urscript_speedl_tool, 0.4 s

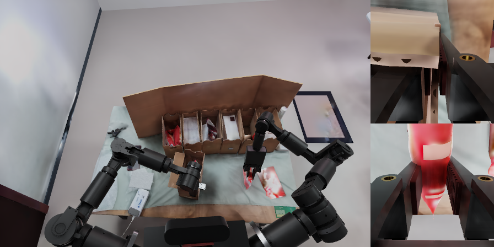R 330 1215 432, -1 94 -35, 100 -2 -7, 21. L 13 1185 339, -1 100 0, -13 0 -99, 6. Camera 1300, -2 84 55, 100 3 0

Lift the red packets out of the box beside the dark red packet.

speedl(in_tool([0.006, 0.000, 0.007, 0.00, 0.00, 0.00]), a=5) # right
rq_move(255) # right
speedl(in_tool([0.000, 0.000, 0.000, 0.00, 0.00, 0.00]), a=5) # left
rq_move(255) # left
